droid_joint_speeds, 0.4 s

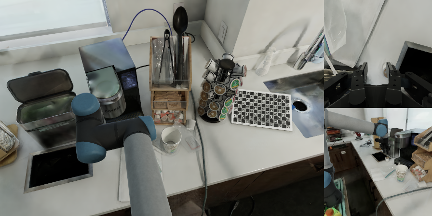R joints -181 -79 97 -111 -88 165, 569 127 149, 5 3 -100, -24 97 2, 36. Camera 142 -1 912, 57 -15 -80, -27 -96 -1

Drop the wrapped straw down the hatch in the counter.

[-0.44, 0.13, -0.05, -0.09, 0.10, -1.30, 0.70]
